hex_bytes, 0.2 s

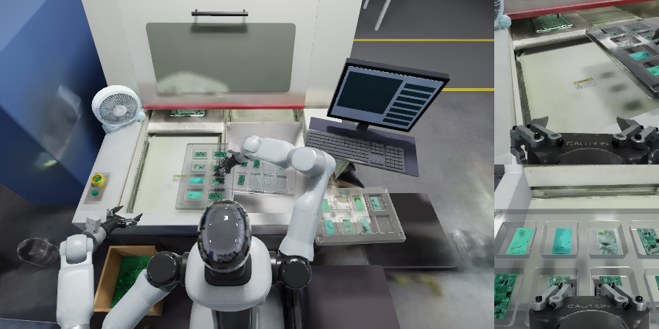R -158 1128 709, -67 74 1, 2 0 100, 21. L -509 1091 487, 27 59 76, 93 3 -35, 101. Camera 1239, 1 83 56, 100 -1 0

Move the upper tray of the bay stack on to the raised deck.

89285895880D8107D3FFF800800800800800800000
